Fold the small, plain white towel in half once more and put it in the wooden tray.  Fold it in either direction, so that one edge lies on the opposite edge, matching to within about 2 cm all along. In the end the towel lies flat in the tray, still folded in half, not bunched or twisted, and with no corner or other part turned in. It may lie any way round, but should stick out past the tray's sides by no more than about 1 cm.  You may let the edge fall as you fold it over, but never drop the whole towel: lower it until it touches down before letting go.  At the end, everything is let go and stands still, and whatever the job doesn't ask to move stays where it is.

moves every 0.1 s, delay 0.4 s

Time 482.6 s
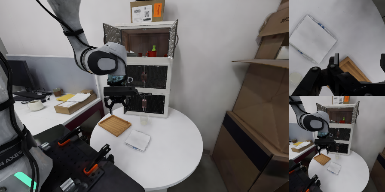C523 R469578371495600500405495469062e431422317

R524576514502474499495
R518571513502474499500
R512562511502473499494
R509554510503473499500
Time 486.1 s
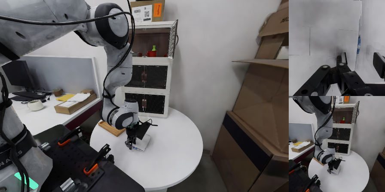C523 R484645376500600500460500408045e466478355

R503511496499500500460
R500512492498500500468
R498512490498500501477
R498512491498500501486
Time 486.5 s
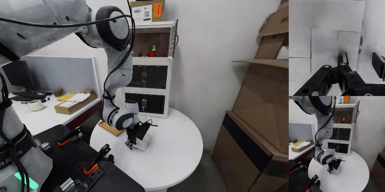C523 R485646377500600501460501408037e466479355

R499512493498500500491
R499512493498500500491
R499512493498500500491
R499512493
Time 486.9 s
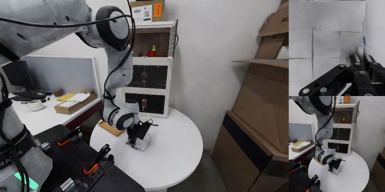C523 R485646378501600502460502408009e466479355

R499512493
R499512493
R499512493
R499504493
R499496493
R499487493
R498477493
R498461493
R497446493
R494430493
R491419492497501501491
R486414491497501501491
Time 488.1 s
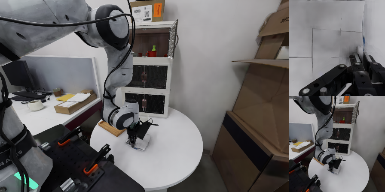C523 R485645378501600502461502408009e466477355

R481412491497502501491
R477420491497502501491
R475429491497502501491
R476444491497502501491
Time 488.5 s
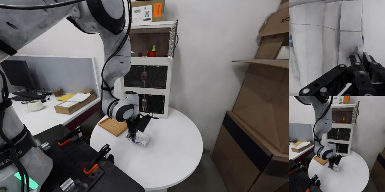C523 R486631379501600503462503408009e463465351

R478455492497502501491
R483470491497502501491
R487480492498502501491
R490487492498502501491
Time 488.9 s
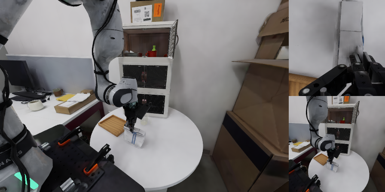C523 R483611380501600502462503408009e456448344

R491490492498502501491
R492491493498502501491
R492491494
R493491496
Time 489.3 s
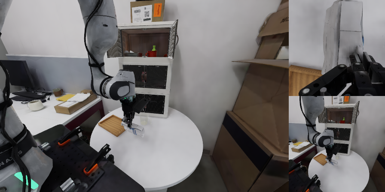C523 R481604379501600502462502408009e451441340

R495492498
R497494499
R499498499
hold
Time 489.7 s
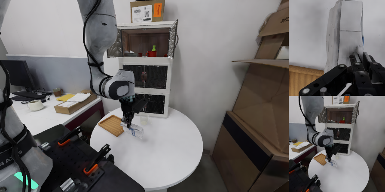C523 R480604378500600501461501408009e451440339

R501502500
R502503500
R502503500
R502503501
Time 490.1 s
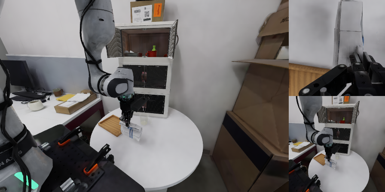C523 R478601378500600500460500408009e449438338

R502503501
R502503501
R502503501
R501503501
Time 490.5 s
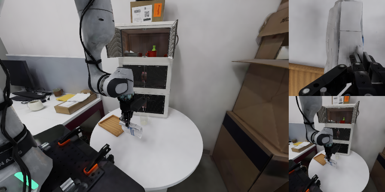C523 R478601377500600500460500408009e449438337

R501503501
R501502501
R501502502
R502501502
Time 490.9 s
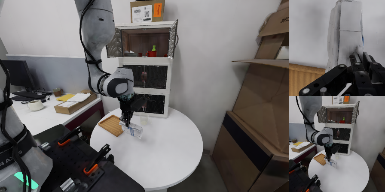C523 R478601377500600500460500408009e449438337

R501501502
hold
hold
hold
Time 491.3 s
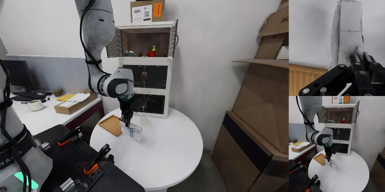C523 R478602377500600500460500408009e449438338

hold
hold
hold
hold
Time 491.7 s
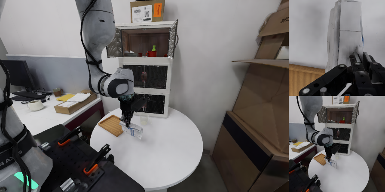C523 R478602378500600500460500408009e449438338

hold
hold
hold
hold
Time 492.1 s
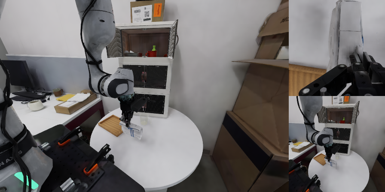C523 R478602378500600500460500408009e449439338

hold
R485501504500502500491
R471502508500505500491
R456504512500507500491
R447504514500508500491
R443505514500509500491
R443504513500510500491
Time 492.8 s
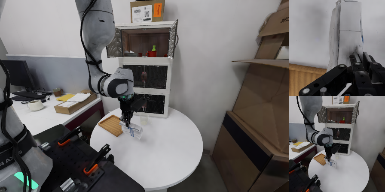C523 R477602378500600500459500409009e448439339

R441505514500510500491
R439505514500511500491
R438508517500508500491
R437511519500505500491
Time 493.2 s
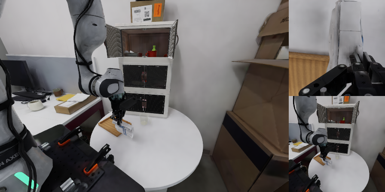C523 R462604384500600500453501412009e441439344

R440516522500503501491
R444521526
R451523529
R456525530
